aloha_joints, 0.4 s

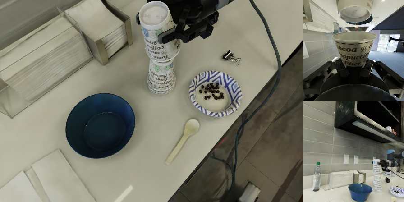R joints -211 -50 61 -8 -29 -3, 639 27 246, 3 100 3, -100 3 0, 63. Camera 391 230 548, 35 -28 -89, -64 -77 -2
[-3.677, -0.870, 1.056, -0.134, -0.502, -0.050, 0.74]

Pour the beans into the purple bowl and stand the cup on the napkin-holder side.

[-3.671, -0.860, 1.048, -0.129, -0.499, -0.051, 0.74]
